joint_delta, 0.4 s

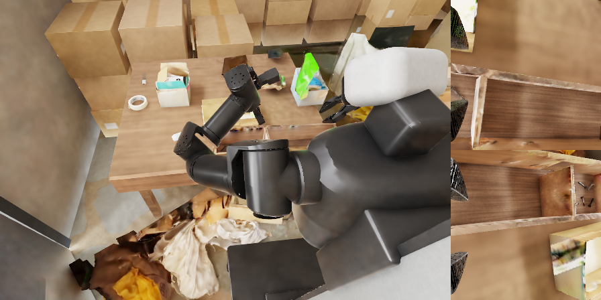R joints -29 -33 16 -101 15 35 91, 488 -172 952, 9 63 -77, 99 -13 1, 56. L joints -47 34 -44 -106 -23 58 -90, 494 104 964, 7 -43 -90, -99 -10 -3, 55. Camera -224 331 1687, 61 -6 -79, -10 -99 0

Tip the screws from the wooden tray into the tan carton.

R416526615611481438473490 L420430391636535432531490
